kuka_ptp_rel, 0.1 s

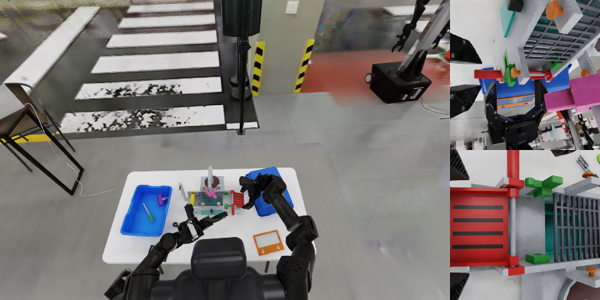R joints -47 -28 44 -66 8 17 78, 522 -135 78, -4 53 -85, 100 -1 -5, 103. L joints -7 35 -32 -111 105 27 20, 415 -29 137, 49 -76 -42, -2 -49 87, 27. Camera -77 -35 1304, 64 -1 -77, -5 -100 -2

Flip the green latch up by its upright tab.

R: PTP_REL {A1 -0.19, A2 -1.25, A3 -0.56, A4 -1.58, A5 -0.33, A6 0.76, A7 1.03}
R: GRIP(103.2)
L: GRIP(27.4)
